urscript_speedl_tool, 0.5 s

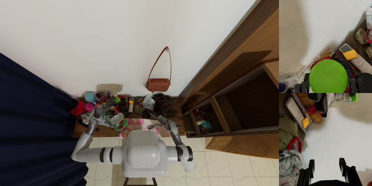R 55 1132 274, -72 34 61, -26 -94 22, 49. L -248 1106 374, 43 62 66, 75 16 -64, 66. Camera 1323, -2 93 37, 100 2 0

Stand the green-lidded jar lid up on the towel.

speedl(in_tool([0.000, 0.000, 0.000, 0.00, 0.00, 0.00]), a=5) # right
rq_move(80) # right
speedl(in_tool([0.019, 0.209, 0.075, -0.32, 0.06, 0.37]), a=5) # left
rq_move(60) # left
